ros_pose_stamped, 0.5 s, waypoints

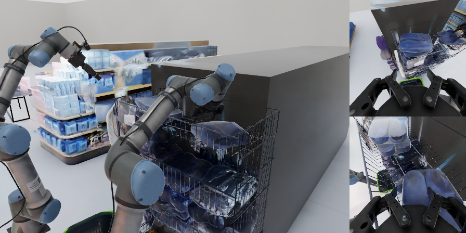R 643 -318 1264, 27 53 -80, 89 -45 1, 87. L 427 205 1422, 65 -24 -72, -34 -94 0, 87. Camera -279 -1003 1648, 69 65 -31, 68 -73 0
right_pose: {position: {x: 0.6429, y: -0.3176, z: 1.2639}, orientation: {x: -0.808, y: -0.498, z: -0.270, w: 0.163}}
right_gripper: {position: 0.0874}
left_pose: {position: {x: 0.4268, y: 0.2054, z: 1.4219}, orientation: {x: 0.914, y: -0.161, z: 0.366, w: 0.065}}
left_gripper: {position: 0.0869}

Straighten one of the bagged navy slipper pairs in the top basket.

right_pose: {position: {x: 0.6539, y: -0.3240, z: 1.2528}, orientation: {x: -0.792, y: -0.526, z: -0.258, w: 0.171}}
